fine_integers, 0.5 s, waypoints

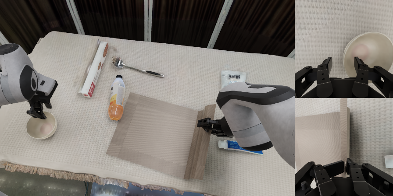R 387 -192 90, 6 46 -89, -14 -87 -46, 0. L 385 467 60, -19 0 -98, -98 0 19, 45. Camera 104 -4 870, 44 7 -89, 15 -99 0
38731,-19220,8986,-26503,2098,-344,25,38545,46688,6022,21207,-21219,-2007,4506

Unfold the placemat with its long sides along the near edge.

38288,-22750,4908,-26169,1645,-431,3037,38539,46683,6035,21208,-21209,-1980,4487
